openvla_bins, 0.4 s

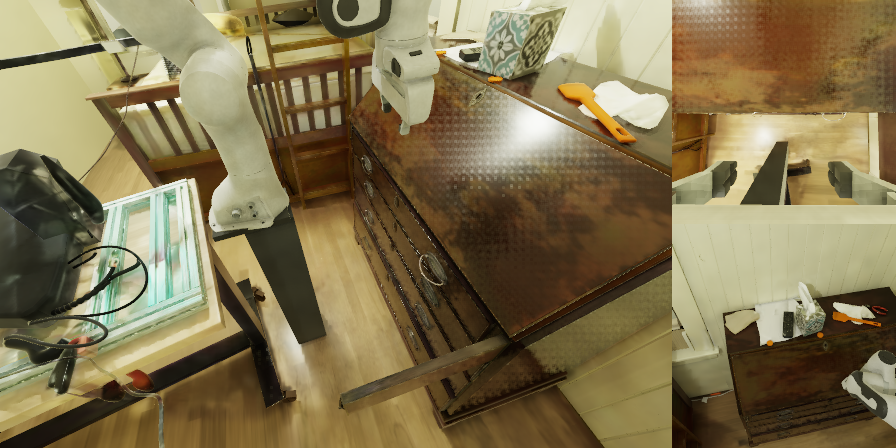R 126 -229 581, 10 62 78, 27 74 -62, 78. Camera 528, -9 -69 -72

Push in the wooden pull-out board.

155 206 114 138 126 129 255
